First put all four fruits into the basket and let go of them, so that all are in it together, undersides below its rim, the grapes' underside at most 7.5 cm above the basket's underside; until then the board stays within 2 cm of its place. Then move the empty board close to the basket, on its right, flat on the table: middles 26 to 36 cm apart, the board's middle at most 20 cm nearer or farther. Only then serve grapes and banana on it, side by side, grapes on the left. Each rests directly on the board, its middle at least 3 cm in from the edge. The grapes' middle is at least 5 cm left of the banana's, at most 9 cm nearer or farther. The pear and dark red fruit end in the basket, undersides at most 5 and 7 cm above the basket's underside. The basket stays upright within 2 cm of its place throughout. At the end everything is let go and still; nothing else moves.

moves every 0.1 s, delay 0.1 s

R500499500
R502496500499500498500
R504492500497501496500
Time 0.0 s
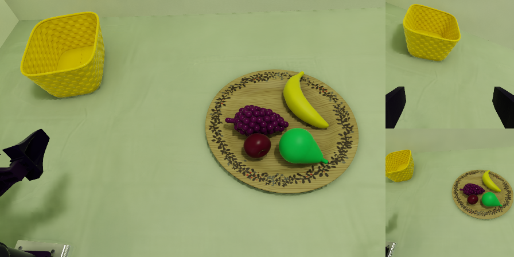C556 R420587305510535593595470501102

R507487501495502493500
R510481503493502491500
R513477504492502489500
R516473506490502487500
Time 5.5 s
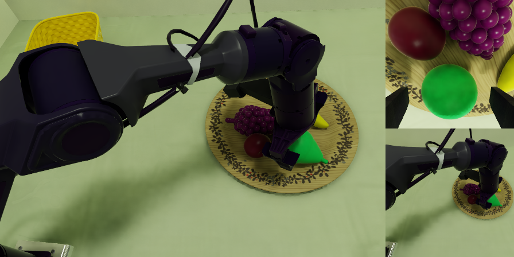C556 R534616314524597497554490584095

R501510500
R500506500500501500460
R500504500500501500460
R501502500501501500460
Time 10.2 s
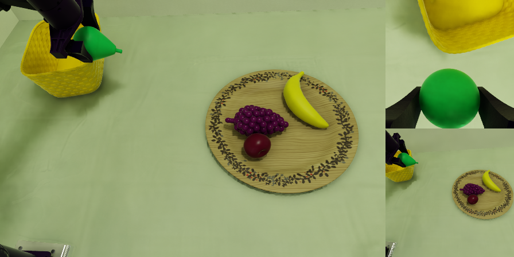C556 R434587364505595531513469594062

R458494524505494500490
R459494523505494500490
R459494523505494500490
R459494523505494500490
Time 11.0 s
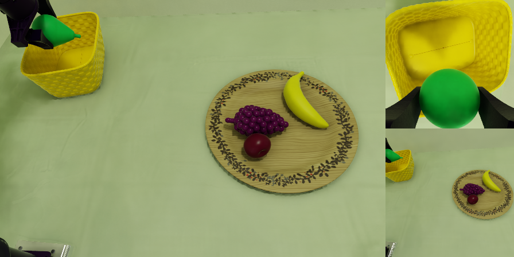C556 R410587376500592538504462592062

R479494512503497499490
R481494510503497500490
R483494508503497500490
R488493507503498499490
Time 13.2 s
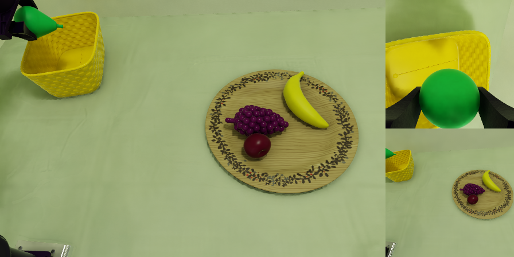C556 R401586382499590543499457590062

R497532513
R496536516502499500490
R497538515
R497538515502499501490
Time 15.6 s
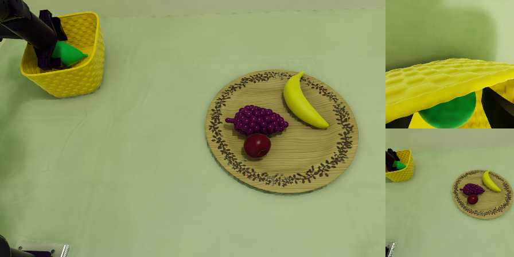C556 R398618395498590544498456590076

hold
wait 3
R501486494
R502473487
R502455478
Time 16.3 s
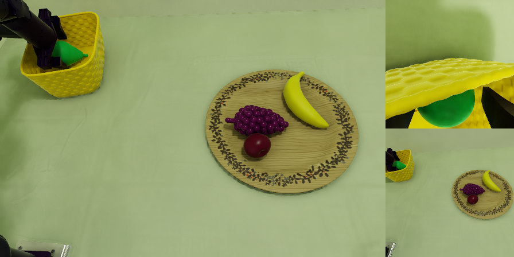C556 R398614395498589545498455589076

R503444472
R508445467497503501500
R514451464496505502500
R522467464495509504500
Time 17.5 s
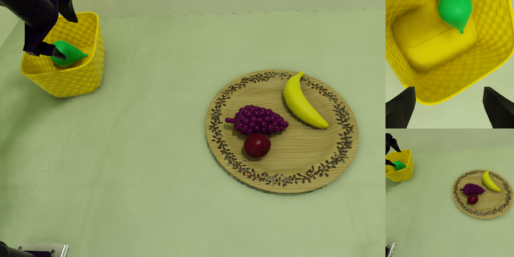C556 R425590370501592540534462586082

R533503473495516508500
R533503473496516508500
R533503473496516507500
R532503473496516507500
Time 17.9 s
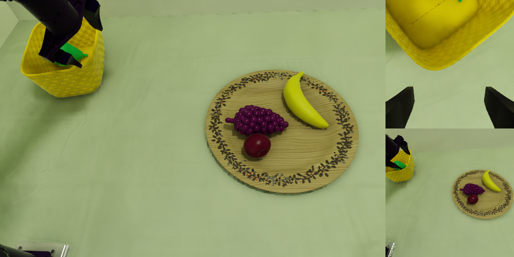C556 R438590363502593537552467579082

R532503473495516508500
R532504473495516508500
R532505472496516508500
R531506473496516507500
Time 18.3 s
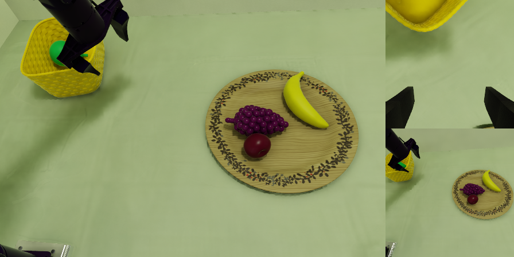C556 R451591355503594533567473569082

R531506473496516507500
R530507474496516507500
R530508474496517508500
R530509474496517508500
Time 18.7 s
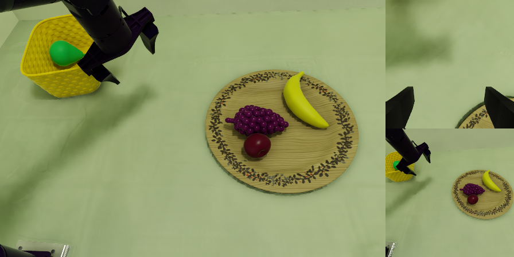C556 R463592347505595531580478555082

R531510475496516508500
R531509476496516507500
R532508477497516507500
R532507478497517507500
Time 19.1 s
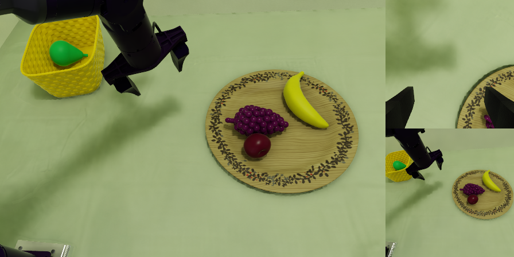C556 R476595339505596527591485539082

R532507477497516507500
R531507478497516507500
R531507477497516507500
R531507477497517506500
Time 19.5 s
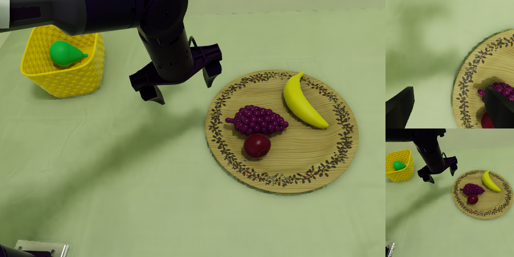C556 R488597331505597524597489522082

R532507477497517506500
R532507477497516506500
R532508476497516506500
R532508476497516505500
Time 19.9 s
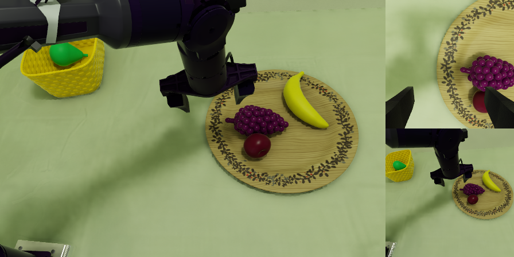C556 R500599324506598521600494502082

R529507478497515505500
R520505483497511504500
R515505486497508504500
R513504488498507504500
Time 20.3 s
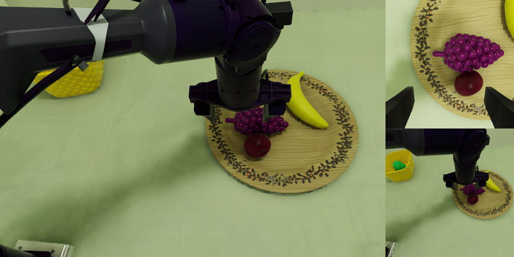C556 R510600318506598518599496487082

R512504488498507504500
R510504489498506504500
R507503491498505503500
R503503494499503503500
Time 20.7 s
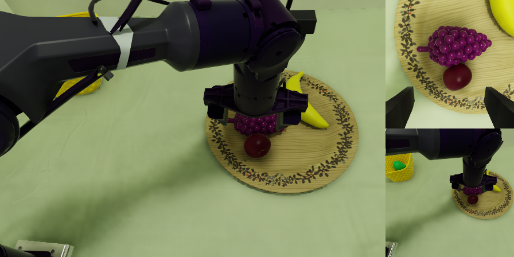C556 R515601315506598516598498480082

R502502494499502503500
R503502494499502503500
R504503493499503503500
R504503493499503503500
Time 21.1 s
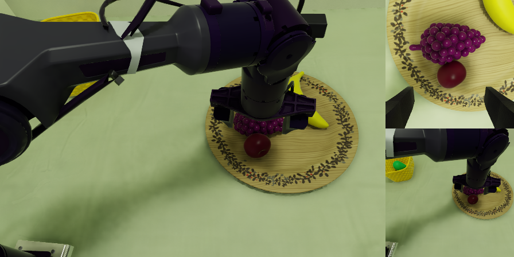C556 R517601314506599516597498477082

R502503494499503502500
R500502496
R498502498
R497502498
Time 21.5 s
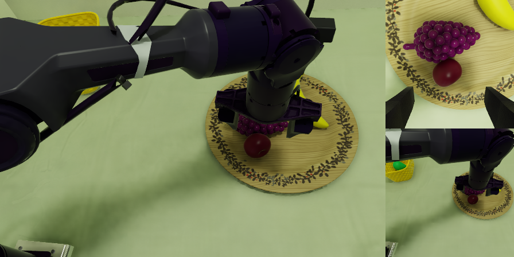C556 R518602313506599516597498474082

R497502498
R497502498
R497501498
R498501499
hold
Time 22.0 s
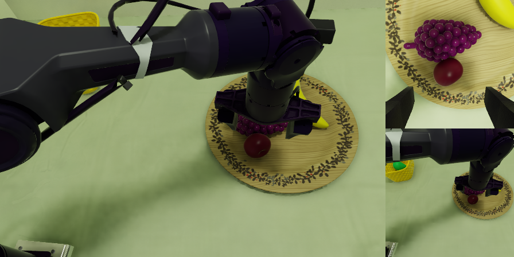C556 R517602312505599515597499474082

hold
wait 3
R501511501500500501500
R501522502500501502500
R502530504
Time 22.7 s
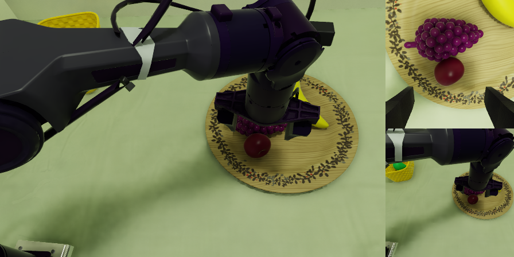C556 R517604312503599514597501474082

R502532504501502501500
R500525504
R499521505
R499518506
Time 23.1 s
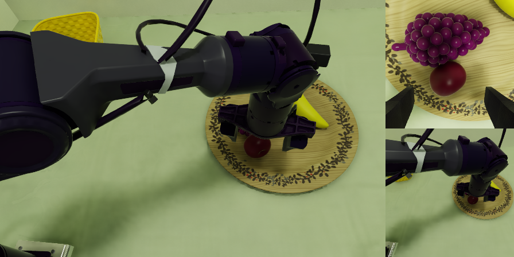C556 R517613312502599514596502472082

R499516506
R498515506
R498513506
R497512506
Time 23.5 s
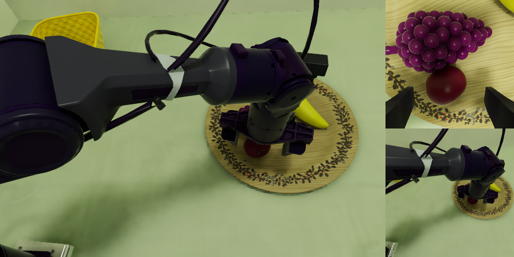C556 R518617312502599514596502472082

R497511506
R497511507
R497510507
R496507506501499500460
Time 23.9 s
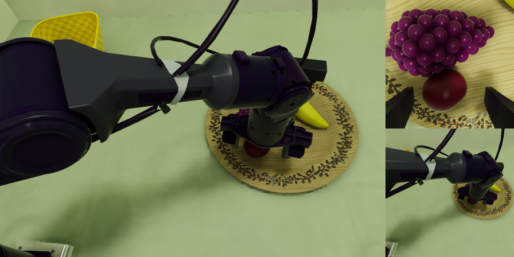C556 R518620312503599514596502471082

R496505505501499500460
R496503506501499500460
R497503505501499500460
R497502505501499500460
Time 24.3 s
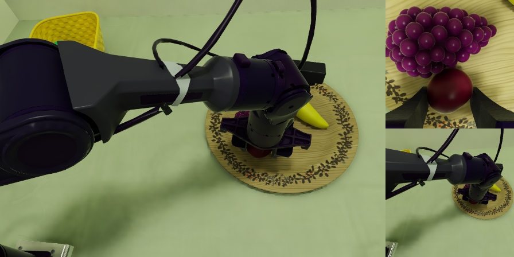C556 R518621312502599514596502471048

R497502505501499500460
R497502505501499500460
R498502504
R498501504
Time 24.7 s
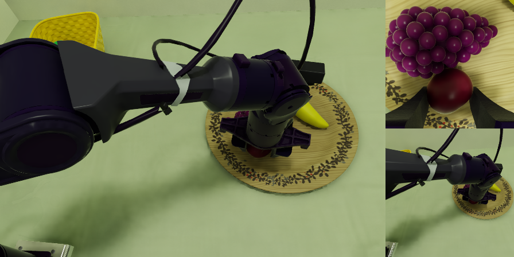C556 R518621313503599514596502471047

R498501504
R498501502
hold
hold
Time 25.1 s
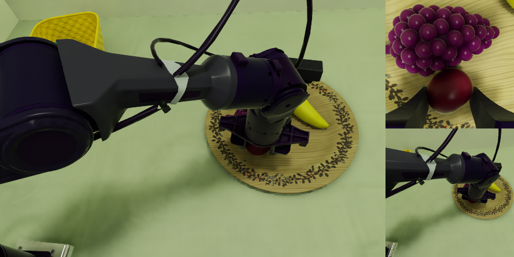C556 R518621314503599515596502472047

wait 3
R499486497
R499470495
R493453498500496499490
R490438502501493496490
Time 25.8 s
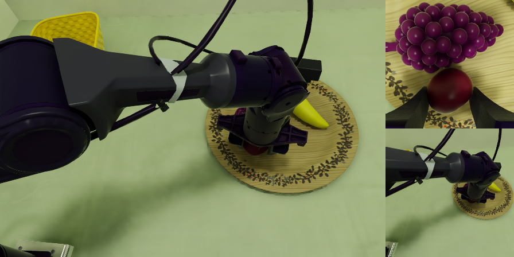C556 R515617313500599515596504473047

R484443510501488494490
R478455516501485494490
R473471519501483494490
R470481519500482494490
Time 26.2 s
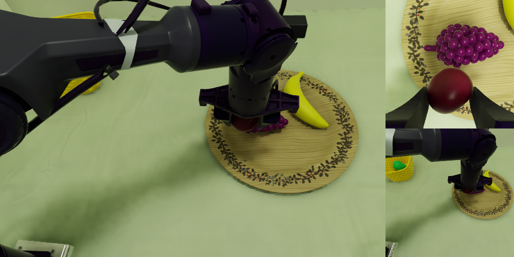C556 R510603319502598517599500485047

R470485520501482494490
R472485522501482493490
R474484523502483492490
R474484523502483492490
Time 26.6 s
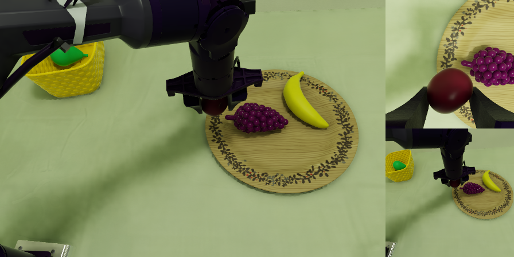C556 R496600328501598518600497509047

R474485523502483491490
R474485523502482491490
R474485523502482491490
R474484523502482492490
